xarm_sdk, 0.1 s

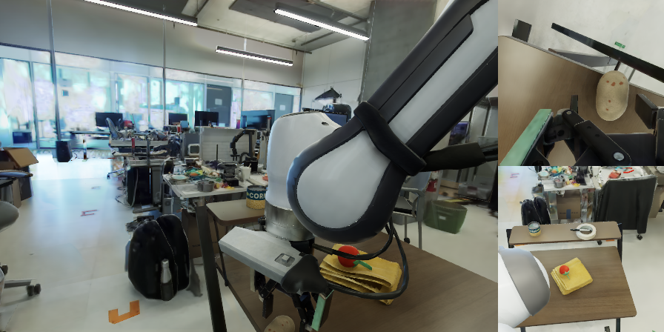R 568 329 41, -1 -1 -100, 91 41 -2, 68. Camera 277 547 371, 89 -42 -17, -42 -91 5
arm.set_servo_cartesian([568.2, 329.0, 40.9, -179.0, 0.3, 114.3])
arm.set_gripper_position(650)

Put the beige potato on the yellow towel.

arm.set_servo_cartesian([575.1, 332.4, 23.9, -179.6, 0.0, 114.1])
arm.set_gripper_position(645)
